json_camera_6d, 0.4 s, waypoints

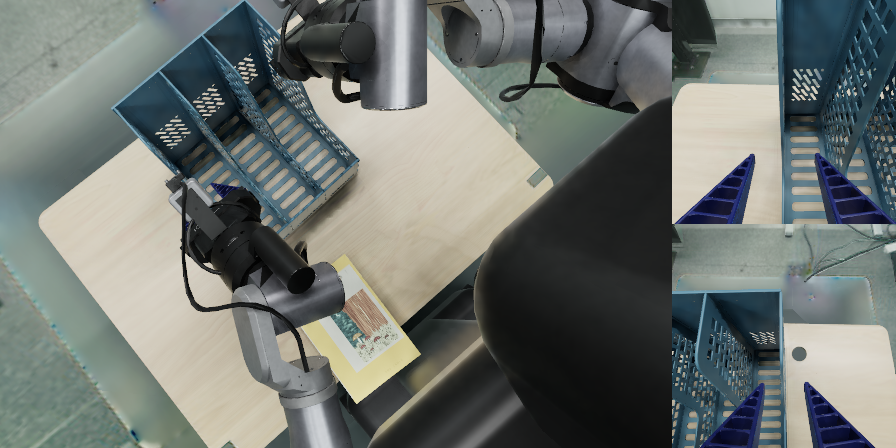R -60 -258 741, -45 -33 83, 73 -68 12, 36. L -208 -39 808, -56 -50 67, 73 -67 11, 53. Camera 978, 0 -17 -99
{"right": {"position": [-0.060, -0.258, 0.741], "rotation": [-0.520, -0.657, -0.546, 0.727, -0.676, 0.121], "gripper": 0.036}, "left": {"position": [-0.208, -0.039, 0.808], "rotation": [-0.393, -0.552, -0.735, 0.733, -0.671, 0.112], "gripper": 0.053}}

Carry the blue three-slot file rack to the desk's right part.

{"right": {"position": [-0.094, -0.282, 0.804], "rotation": [-0.527, -0.658, -0.538, 0.727, -0.677, 0.115], "gripper": 0.046}, "left": {"position": [-0.254, -0.072, 0.855], "rotation": [-0.394, -0.550, -0.736, 0.728, -0.676, 0.115], "gripper": 0.052}}
